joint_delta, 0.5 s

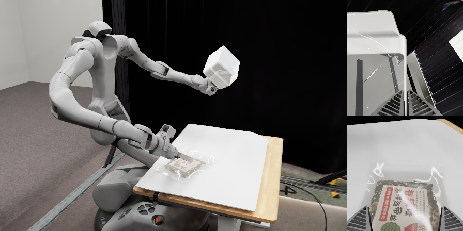R joints -68 -68 -34 -89 36 -4 58, 500 -194 66, 24 76 -60, 95 -30 0, 99. L joints 63 51 29 -83 76 -8 46, 666 149 397, 59 -69 41, 71 23 -66, 3. Camera 896 -1407 737, -32 88 -34, 94 34 0

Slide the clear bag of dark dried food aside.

R044300823457780712436501 L448548517530368263435497
